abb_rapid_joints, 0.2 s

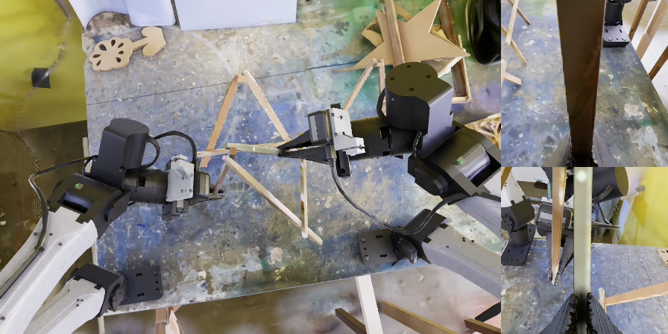R joints 29 56 49 -23 -53 -31, 175 -57 287, 7 95 -30, 99 -4 10, 8. L joints -30 68 39 -29 57 48, 144 63 165, -18 -87 -47, -98 16 9, 9. Camera 52 16 820, 20 -3 -98, -15 -99 0
T_ROB_R: MoveAbsJ [29.2,56.3,48.5,-22.6,-53.1,-30.9], vmax, fine, tool0;
T_ROB_R: g_MoveTo 8.5;
T_ROB_L: MoveAbsJ [-29.8,67.8,38.7,-29.3,56.9,48.0], vmax, fine, tool0;
T_ROB_L: g_MoveTo 8.8;

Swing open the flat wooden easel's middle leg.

T_ROB_R: MoveAbsJ [28.9,56.4,48.0,-23.1,-54.1,-31.4], vmax, fine, tool0;
T_ROB_R: g_MoveTo 0.0;
T_ROB_L: MoveAbsJ [-29.5,67.8,38.6,-30.5,58.1,48.6], vmax, fine, tool0;
T_ROB_L: g_MoveTo 32.9;
